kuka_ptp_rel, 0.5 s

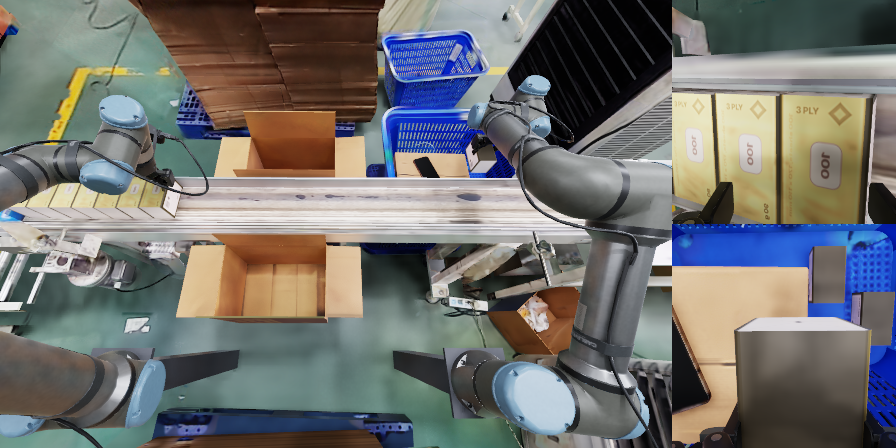R joints -96 -151 -56 -65 91 -7, 795 -694 -71, 0 0 -100, 0 -100 0, 68. L joints -89 -104 -111 -56 115 0, 523 464 114, 0 40 -91, 0 -91 -40, 87. Camera 102 -91 816, 39 -1 -92, 0 -100 1

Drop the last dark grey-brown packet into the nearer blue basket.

R: PTP_REL {A1 -4.54, A2 -3.88, A3 2.89, A4 0.98, A5 -0.11, A6 -4.62}
R: GRIP(45.2)
L: GRIP(87.6)
